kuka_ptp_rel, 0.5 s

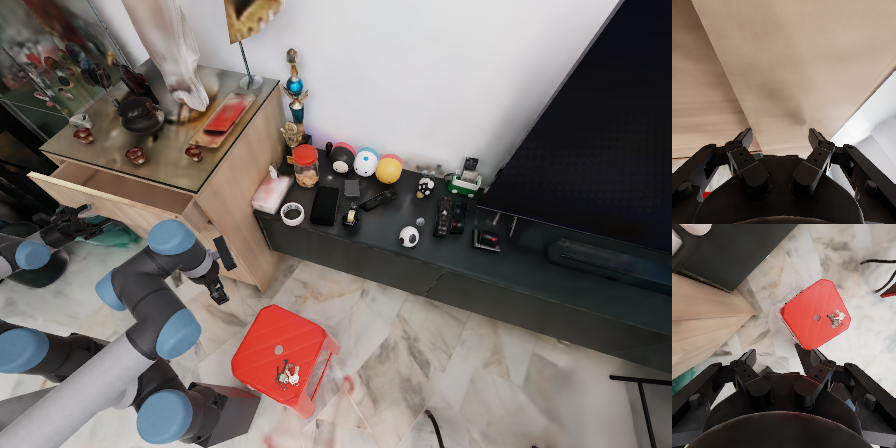R joints -204 -116 116 -90 -91 17, 332 -253 334, -1 -2 -100, -65 -76 2, 85. L joints -174 -105 135 -35 -230 89, 426 266 328, 82 -57 6, -8 0 100, 85. Camera 174 -657 1122, 50 17 -85, 32 -95 0

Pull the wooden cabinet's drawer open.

L: PTP_REL {A1 0.89, A2 -4.92, A3 3.01, A4 1.84, A5 0.88, A6 -0.12}
L: GRIP(84.9)
